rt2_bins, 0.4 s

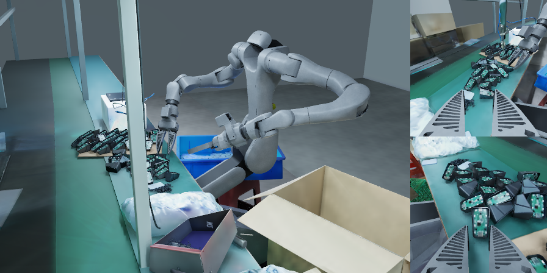R 402 -207 35, 34 55 -76, 85 -53 0, 45. L 359 155 172, 60 -66 -46, -78 -61 -13, 63. Camera 883 1682 818, -33 -88 -34, -94 35 0

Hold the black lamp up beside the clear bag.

0 131 134 120 128 128 128 160 128 128 128 128 128 128 120
